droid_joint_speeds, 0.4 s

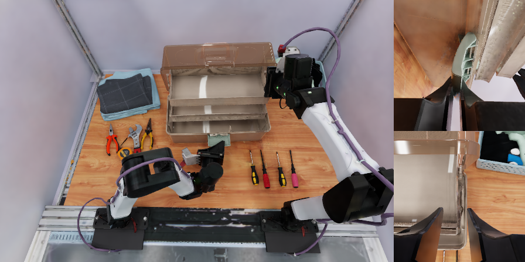R joints 12 82 78 -28 7 4, 416 -237 263, 84 5 -54, 6 -100 1, 34. L joints -71 119 42 63 -63 -103, 274 -64 89, 98 -12 -14, 14 0 99, 8. Camera -114 12 854, 50 2 -86, 2 -100 -2

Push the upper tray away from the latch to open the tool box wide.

[0.00, 0.11, -0.07, 0.13, -0.01, -0.01, 0.61, 0.00, 0.00, 0.00, 0.00, 0.00, 0.00, 1.00]
